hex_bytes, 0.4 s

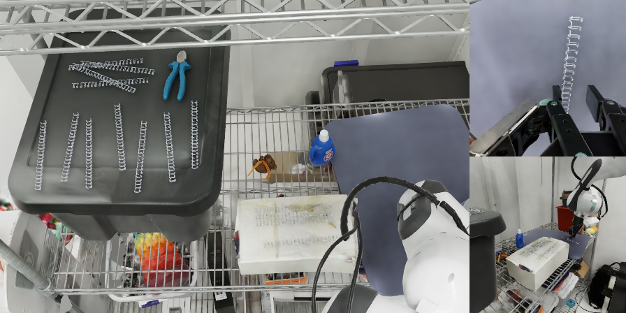R 446 1105 476, 6 96 26, -98 1 19, 32. Camera 1150, -5 84 54, 100 6 0

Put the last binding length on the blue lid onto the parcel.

81980388A7FD7FE7F6A31
